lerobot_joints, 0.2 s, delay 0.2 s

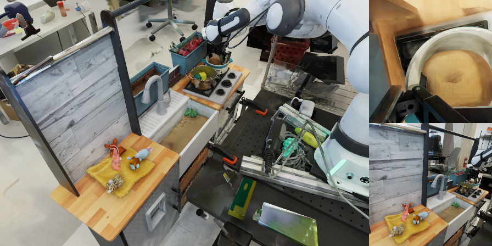R joints -38 83 11 -45 -18 136 -112, 668 -442 180, 10 -12 -99, -99 7 -11, 73. Camera 103 625 926, 41 -57 -71, -81 -59 0
{"j1.pos": -38.3, "j2.pos": 83.1, "j3.pos": 10.8, "j4.pos": -45.5, "j5.pos": -17.5, "j6.pos": 135.8, "j7.pos": -111.8, "grip.pos": 80}

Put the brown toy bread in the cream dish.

{"j1.pos": -39.0, "j2.pos": 80.0, "j3.pos": 10.6, "j4.pos": -51.0, "j5.pos": -17.9, "j6.pos": 138.0, "j7.pos": -111.2, "grip.pos": 95}
